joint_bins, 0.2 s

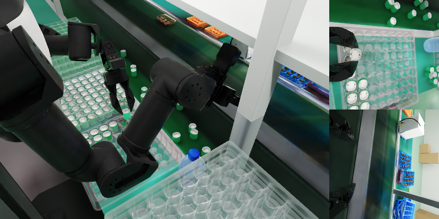R joints -21 -7 1 -122 -2 83 11, 594 -228 219, 80 11 -59, 15 -99 1, 92. L joints -18 41 -46 -131 -22 57 -73, 304 45 92, -3 -50 -87, -100 9 -1, 30. Camera 51 -633 756, 39 62 -68, 84 -54 -1

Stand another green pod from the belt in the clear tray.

128 128 128 128 128 128 128 255 138 128 118 112 117 143 134 53
